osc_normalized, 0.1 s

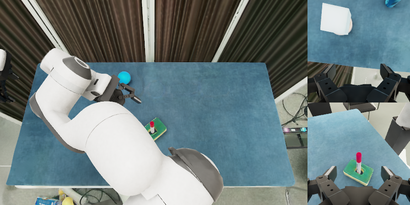R 445 117 183, -19 -74 -64, -97 24 1, 85. L 458 564 226, 0 -2 -100, -96 -27 0, 85. Camera 216 -4 877, 37 7 -93, 15 -99 -2

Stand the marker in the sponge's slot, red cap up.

[0.000, 0.000, 0.000, 0.000, 0.000, 0.000, -1.00, 0.000, 0.000, 0.000, 0.000, 0.000, 0.000, -1.00]
